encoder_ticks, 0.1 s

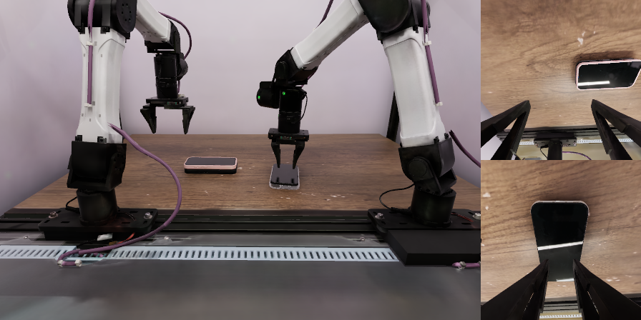R joints 41 109 74 -54 -2 50, 259 -78 45, -1 2 -100, -16 -99 -2, 33. L joints -9 106 87 -72 1 -4, 334 249 122, -1 1 -100, -8 -100 -1, 87. Camera -477 36 303, 95 1 -32, 1 -100 0
2509,3293,2887,1437,2030,2611,33,1942,3254,3035,1233,2057,1998,87

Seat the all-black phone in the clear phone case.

2510,3325,2861,1493,2031,2612,32,1942,3254,3035,1233,2057,1998,88
